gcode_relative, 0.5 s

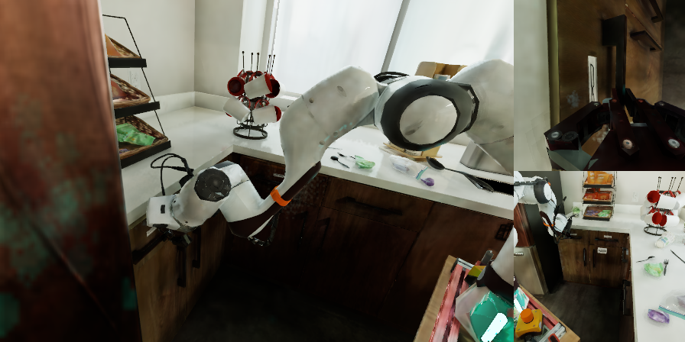R 706 406 -111, 63 2 -78, -72 -37 -59, 14. Camera 152 653 389, 61 -67 -42, -69 -71 12

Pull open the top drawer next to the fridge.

G91 G1 X-62.7 Y-30.8 Z0.2 A-1.0 B1.8 C-0.1 S0.4
